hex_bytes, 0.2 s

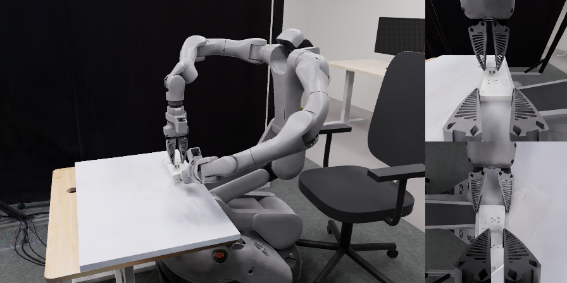R -151 634 1495, 0 100 -4, -93 -1 -37, 34. L -114 681 1440, -31 47 82, 94 0 35, 94. Camera 701, 0 34 94, 100 0 0

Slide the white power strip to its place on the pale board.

8047FD81E800800800D4F8008008008008008006AA
